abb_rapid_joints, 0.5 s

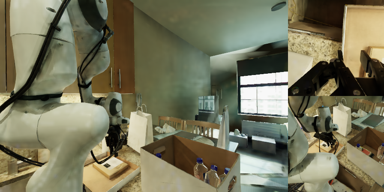R joints 35 -8 -7 -161 0 151 30, 320 180 226, -5 0 -100, 0 100 0, 32. Camera -105 -348 547, 81 59 0, 59 -81 -2
MoveAbsJ [35.4,-8.3,-6.7,-160.5,-0.3,150.9,29.6], vmax, fine, tool0;
g_MoveTo 31.7;

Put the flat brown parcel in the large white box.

MoveAbsJ [36.6,6.6,-5.6,-160.4,2.8,167.1,31.0], vmax, fine, tool0;
g_MoveTo 32.0;
